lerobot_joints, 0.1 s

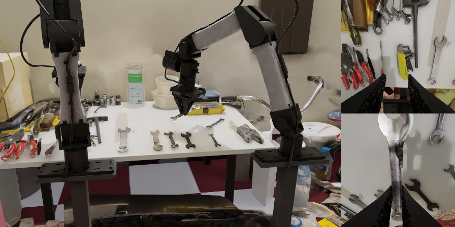R joints 43 113 86 -56 2 86, 294 -40 75, 11 7 -99, -69 -71 -12, 16. L joints 9 78 68 -68 2 9, 261 346 166, 20 0 -98, -1 -100 0, 39. Camera -845 166 456, 94 -13 -32, -14 -99 0
{"right_j1.pos": 43.1, "right_j2.pos": 112.9, "right_j3.pos": 86.0, "right_j4.pos": -55.6, "right_j5.pos": 1.5, "right_j6.pos": 86.5, "right_grip.pos": 18, "left_j1.pos": 9.0, "left_j2.pos": 77.9, "left_j3.pos": 67.7, "left_j4.pos": -68.4, "left_j5.pos": 2.1, "left_j6.pos": 8.7, "left_grip.pos": 42}

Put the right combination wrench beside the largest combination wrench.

{"right_j1.pos": 47.9, "right_j2.pos": 118.7, "right_j3.pos": 92.1, "right_j4.pos": -57.9, "right_j5.pos": 1.3, "right_j6.pos": 81.3, "right_grip.pos": 2, "left_j1.pos": 9.0, "left_j2.pos": 77.9, "left_j3.pos": 67.7, "left_j4.pos": -68.4, "left_j5.pos": 2.1, "left_j6.pos": 8.7, "left_grip.pos": 43}
